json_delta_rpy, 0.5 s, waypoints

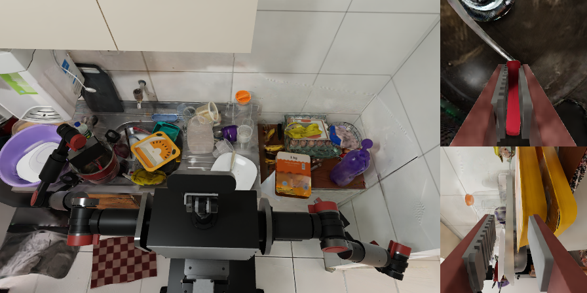R 212 -526 87, 85 52 -1, -1 1 -100, 24. L 327 539 230, 0 0 -100, 67 -74 0, 7. Camera -166 -41 1321, 48 0 -88, 2 -100 1

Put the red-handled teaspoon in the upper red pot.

{"right": {"position": {"x": 0.3, "y": -0.1, "z": -0.2}, "grip": 0.33}, "left": {"position": {"x": -0.1, "y": 0.4, "z": -11.4}, "rotation": {"roll": 0.0, "pitch": -0.1, "yaw": -0.2}, "grip": 0.31}}
